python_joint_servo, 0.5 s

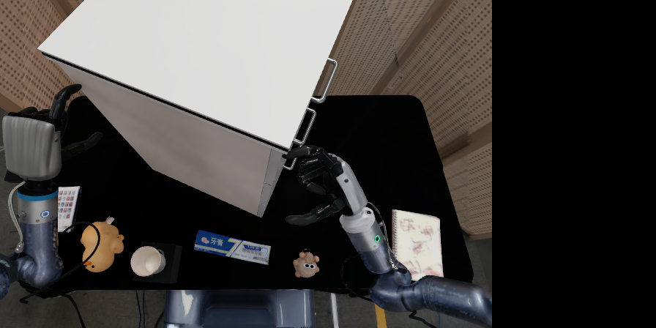R joints 39 -78 11 -94 -98 94 56, 338 -106 484, -34 86 38, 83 9 54, 93, tips -12 80 135, -17 157 142, -21 85 84, -35 80 71, -51 87 61. L joints -34 -70 -16 -90 80 97 13, 493 263 456, 80 -43 -41, 45 -2 89, 90, tips -18 83 133, -12 158 137, 6 84 83, 22 84 71, 39 90 64. Camera 218 -34 886, 38 -1 -93, 0 -100 1
right.servo_j([0.681, -1.362, 0.190, -1.643, -1.707, 1.643, 0.973])
right.gripper.move(0.093)
right.move_thumb(-0.012, 0.080, 0.135)
right.move_index(-0.017, 0.157, 0.142)
right.move_middle(-0.021, 0.085, 0.084)
right.move_ring(-0.035, 0.080, 0.071)
right.move_little(-0.051, 0.087, 0.061)
left.servo_j([-0.591, -1.226, -0.279, -1.573, 1.404, 1.692, 0.232])
left.gripper.move(0.090)
left.move_thumb(-0.018, 0.083, 0.133)
left.move_index(-0.012, 0.158, 0.137)
left.move_middle(0.006, 0.084, 0.083)
left.move_ring(0.022, 0.084, 0.071)
left.move_little(0.039, 0.090, 0.064)

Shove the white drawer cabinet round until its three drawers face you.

right.servo_j([0.700, -1.385, 0.186, -1.679, -1.700, 1.630, 0.917])
right.gripper.move(0.095)
right.move_index(-0.017, 0.158, 0.142)
left.servo_j([-0.598, -1.208, -0.277, -1.540, 1.380, 1.649, 0.187])
left.gripper.move(0.095)
